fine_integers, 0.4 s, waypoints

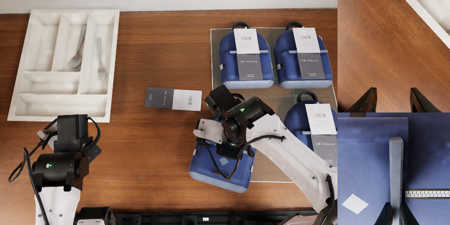R 231 -91 119, -4 -4 -100, 97 -25 -3, 9. L 185 313 169, 27 30 -91, 75 -66 1, 32. Camera 59 55 896, 32 3 -95, 5 -100 -2
23073,-9095,11860,24765,19223,-827,891,18466,31274,16940,-26564,-12144,-5738,3248

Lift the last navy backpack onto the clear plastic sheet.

26309,-15356,12851,22566,21691,-193,0,18463,31275,16950,-26570,-12130,-5767,3234
